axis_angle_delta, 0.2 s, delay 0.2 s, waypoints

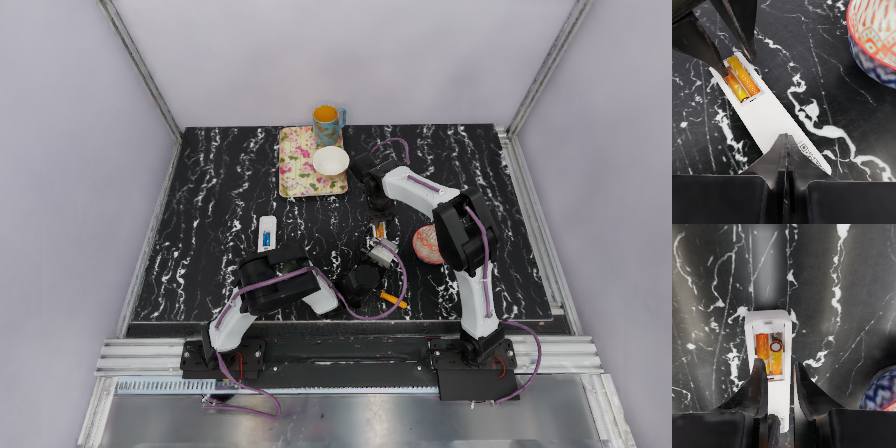R 356 -104 48, 27 -13 -95, 5 -99 15, 20. L 262 -100 38, 84 -50 -21, -53 -85 -8, 0. Camera -176 14 958, 50 1 -86, 0 -100 -1

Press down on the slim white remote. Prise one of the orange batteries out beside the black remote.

right position: 0.5 0.3 -1.2; rotation: 0.51 -0.82 0.25 1.4; gripper: 1.9
left position: -0.4 0.6 -2.0; rotation: 0.87 0.45 -0.21 4.8
